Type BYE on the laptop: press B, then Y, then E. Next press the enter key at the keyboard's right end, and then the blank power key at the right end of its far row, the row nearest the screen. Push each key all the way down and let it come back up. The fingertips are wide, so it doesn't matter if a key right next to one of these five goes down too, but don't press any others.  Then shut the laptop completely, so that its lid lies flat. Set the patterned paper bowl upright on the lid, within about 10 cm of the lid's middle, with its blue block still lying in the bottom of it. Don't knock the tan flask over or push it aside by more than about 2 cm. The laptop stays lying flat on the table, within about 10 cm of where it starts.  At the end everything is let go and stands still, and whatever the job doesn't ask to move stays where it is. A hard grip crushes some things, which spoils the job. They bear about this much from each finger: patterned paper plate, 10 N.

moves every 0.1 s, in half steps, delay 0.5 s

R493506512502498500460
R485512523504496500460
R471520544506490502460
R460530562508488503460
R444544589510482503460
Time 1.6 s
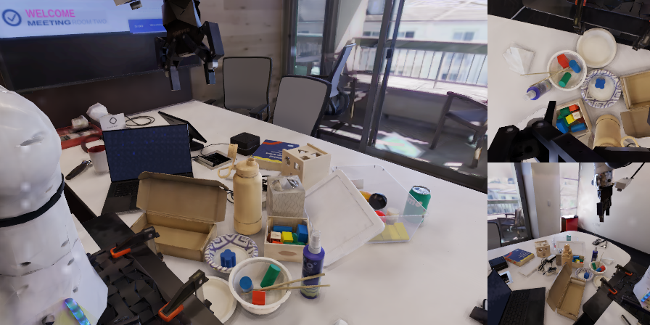C527 R472538393509597476416521550088e395459313

R433554608514480505460
R420564625516476505460
R415568633516476505462
R411570639516476505472
R411570641516476507481
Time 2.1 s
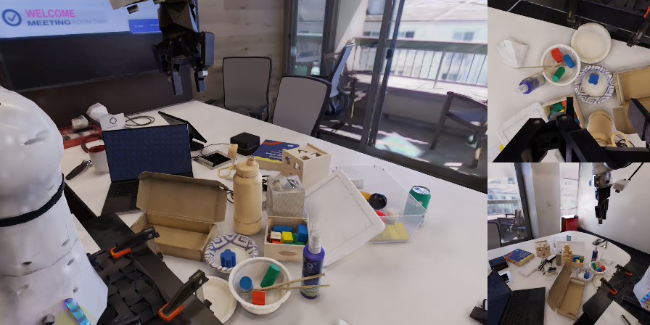C527 R469541398510597479414519547052e396459313

R411570641516476507490
R413570643515476509500
R413566647515474509500
R410564651515474509500
R410566653515474509500
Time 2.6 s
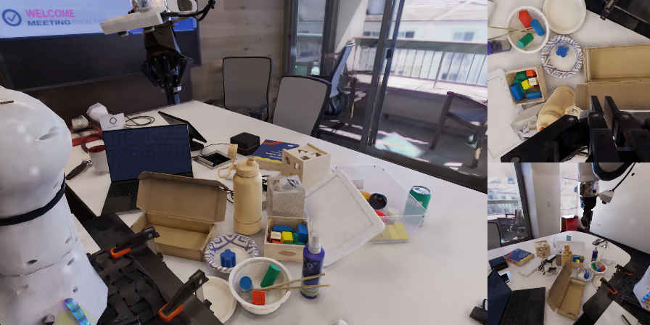C527 R454551421511599490407514533005e401456319

R408566652515474509500
R410570653515476509500
R412570653515474509500
R416578653516474507500
R418586653516476507500
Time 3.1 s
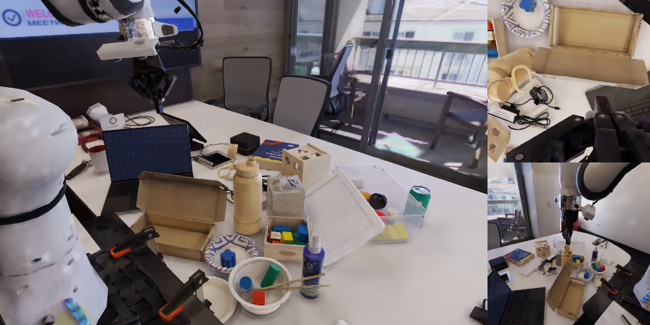C527 R439563445509600503402509516000e409453334

R421600647514478507500
R423612645514478507500
R427626638512480507500
R434638632512482505500
R446652621512486505500
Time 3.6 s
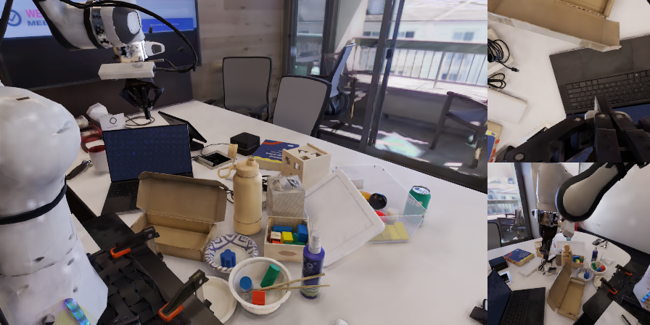C527 R422575469503599515400503499000e418456355

R453662613510488503500
R464672600508490503500
R470678592508492501500
R479678579506496500500
R486678569506498498500
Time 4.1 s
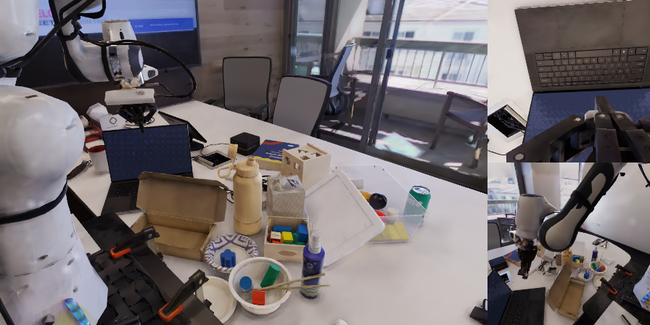C527 R407598492496597523401500484000e425470383

R492658560506498498500
R497636554506500498500
R499598546506500496500
R501566540506500496500
R502534532506500496500
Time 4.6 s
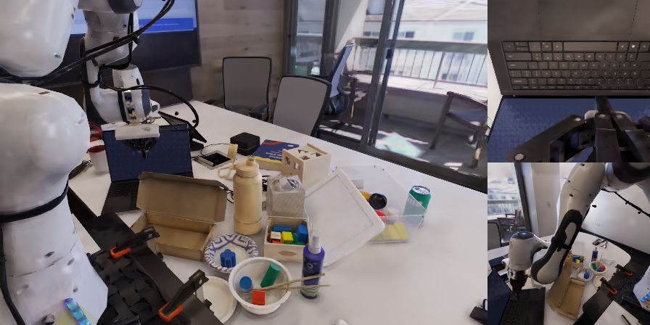C527 R401626503493597524402499478000e426489402

R502512526
R505500522
R505498518
R505498514
R503500510
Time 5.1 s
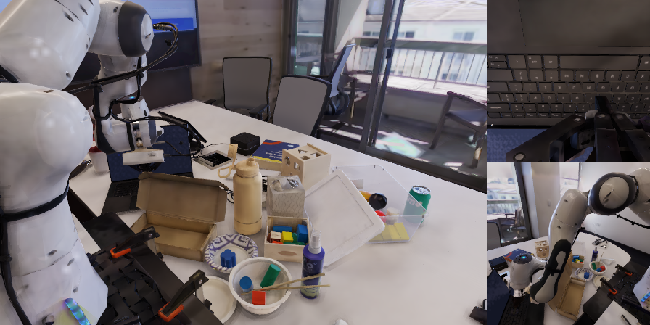C527 R400649507493597525403498478000e424508412

R502502506
hold
hold
hold
hold
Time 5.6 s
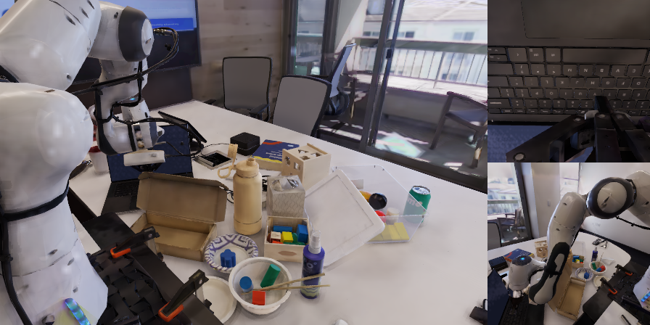C527 R401649510493596527403500477000e423510413

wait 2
R496514494498500500500
R493528492496498500500
R491542487494498500500
R489550487492498497500
R492542494494500498500
R496530498
R498516500
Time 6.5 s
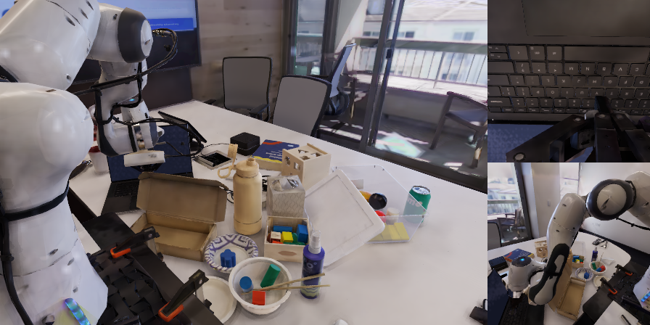C527 R400651510494596527403500478000e422512413

R502506502
hold
hold
hold
hold
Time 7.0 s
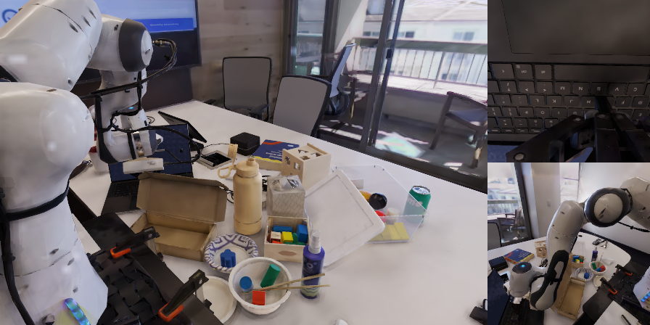C527 R399657508494597525403500477000e421516415

R500502496
hold
hold
hold
hold
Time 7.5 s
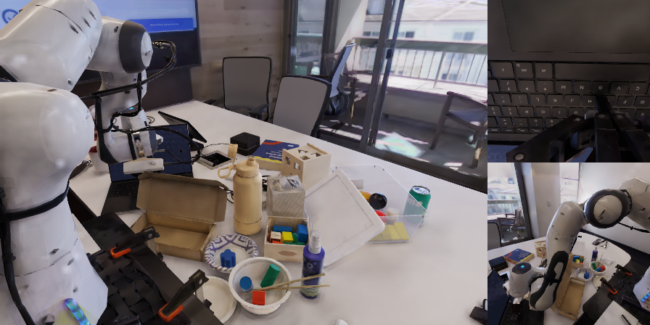C527 R399657509494597525403500477000e421516415

hold
hold
R500502500
R500506500
R500510500
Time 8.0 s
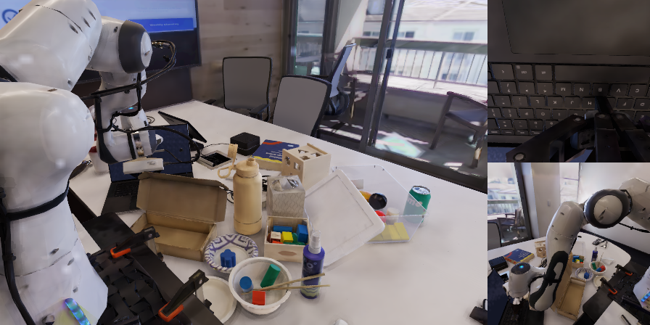C527 R399658508495597524403501477000e421516415

R500512500
R500512500
R500512502
R500512502
R498512504
R498512504
R498512504
R498516504
R498520504
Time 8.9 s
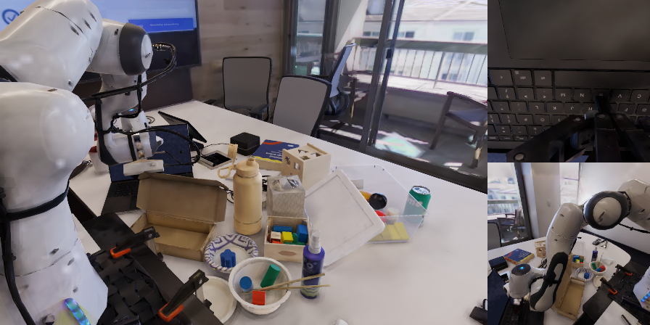C527 R399660508495597523403500478000e421518415

R498520504
R498520504
R498506504
R498494504
R498480504
R498466504
R497458510
R497452516502500502500
R494458526502500502500
R492470534504498502500
R492490534
R492508532
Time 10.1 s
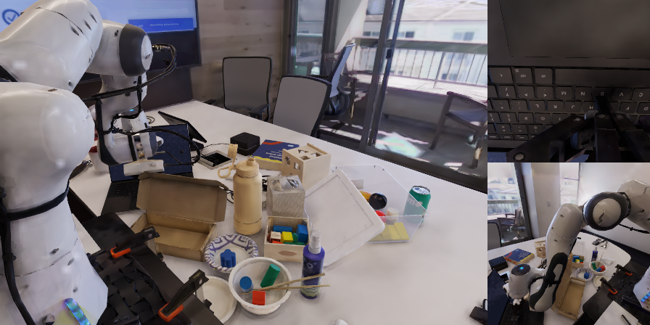C527 R399659509495597524403501478000e421518415

R491522521
R489528513
R490524507
R492514505
R494504508
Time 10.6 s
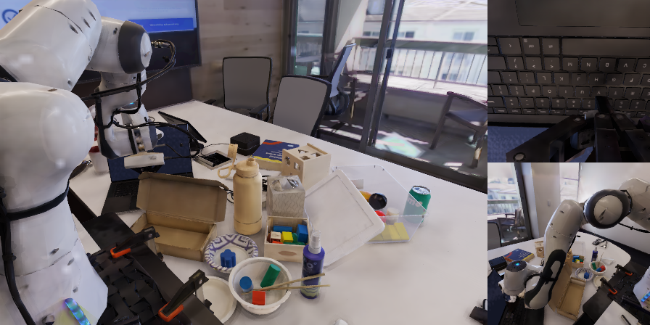C527 R399654515496596526402502478000e421517415

R494500508
R494498506
R494500502
hold
hold
